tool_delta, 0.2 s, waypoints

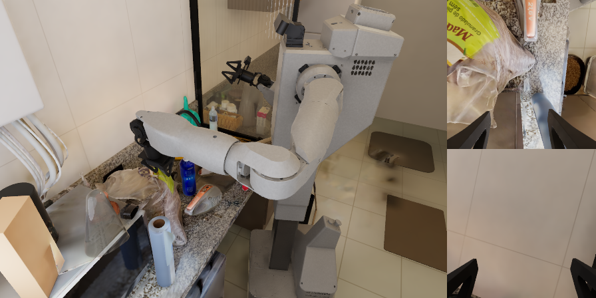R 15 475 1443, -93 -33 16, 25 -22 94, 89. L -218 627 773, 12 98 13, 88 -4 -47, 53. Camera 1244, 0 56 83, 100 0 0

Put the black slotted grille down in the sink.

R500500500500500500501 L571514528494506516501
